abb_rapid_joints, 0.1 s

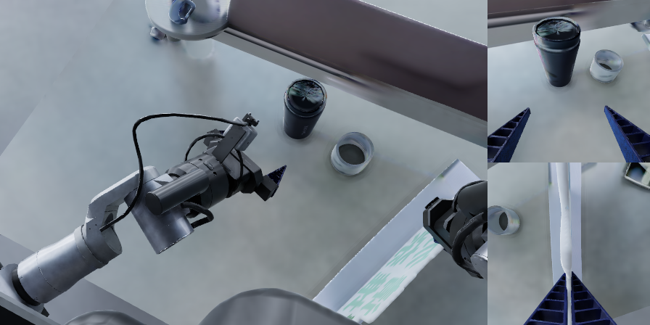R joints -68 -66 51 -121 -73 92 2, 368 -200 218, 25 -5 -97, -40 -92 -5, 6. L joints -1 31 -22 -120 11 42 69, 430 130 113, 79 -33 -51, -35 -93 7, 103. Camera 132 33 875, 32 15 -94, 43 -90 0
T_ROB_R: MoveAbsJ [-67.6,-66.0,51.2,-120.7,-73.2,91.7,2.4], vmax, fine, tool0;
T_ROB_R: g_MoveTo 6.2;
T_ROB_L: MoveAbsJ [-1.4,30.8,-22.1,-119.6,10.5,42.2,69.2], vmax, fine, tool0;
T_ROB_L: g_MoveTo 103.4;

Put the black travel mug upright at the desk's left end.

T_ROB_R: g_MoveTo 0.0;
T_ROB_L: MoveAbsJ [-10.7,32.9,-24.1,-115.7,9.9,45.1,64.9], vmax, fine, tool0;
